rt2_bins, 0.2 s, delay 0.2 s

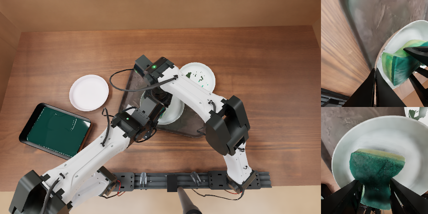R 310 46 92, -5 4 -100, -29 -96 -3, 46. L 228 75 95, 29 -18 -94, 82 -46 34, 3. Camera 61 32 794, 31 1 -95, -2 -100 -1

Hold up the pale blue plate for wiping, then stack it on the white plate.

0 125 131 128 128 126 112 144 128 128 128 129 128 129 255
